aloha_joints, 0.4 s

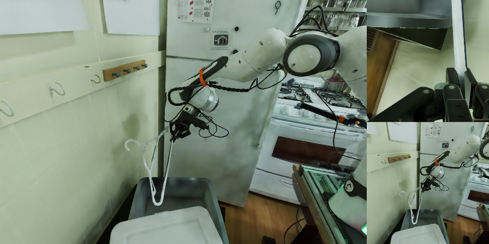R joints -14 47 -8 -91 57 143 3, 711 -213 -112, 40 29 -87, 82 30 48, 10. Camera 484 542 395, 20 -87 -45, -96 -26 6
[-0.247, 0.821, -0.145, -1.594, 0.997, 2.502, 0.048, 0.12]

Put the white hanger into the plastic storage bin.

[-0.212, 0.932, -0.282, -1.455, 0.804, 2.380, 0.251, 0.00]
